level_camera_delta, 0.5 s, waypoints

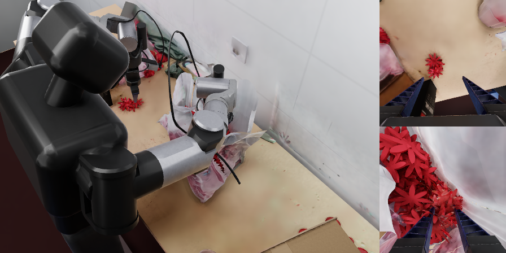R 99 1045 886, 1 96 28, 92 -12 38, 48. L -231 1031 1083, 1 100 0, 30 0 -95, 102. Camera 1141, 0 75 66, 100 0 0

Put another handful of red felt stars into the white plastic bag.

R500500500500500500456 L483510516500500500501
